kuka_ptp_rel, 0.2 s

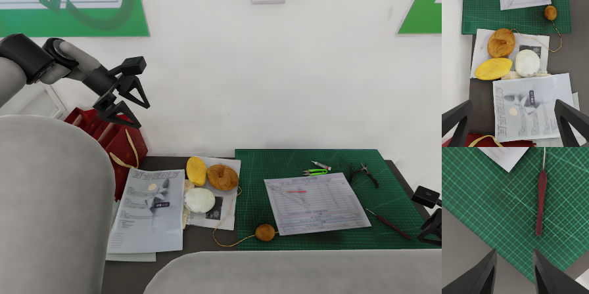R joints 48 51 53 -125 -10 32 -81, 299 -468 101, 20 18 -96, 67 -74 0, 34. L joints -25 71 -8 -110 19 13 -89, 503 262 351, -2 -57 -82, -100 3 0, 79. Torso joints 680. Base. Camera 62 58 678, 70 1 -71, 0 -100 -2

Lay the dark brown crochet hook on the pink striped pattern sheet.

R: GRIP(33.9)
L: GRIP(78.2)
SET_base({forward 9.8, left -2.2, turn_left 0.00})
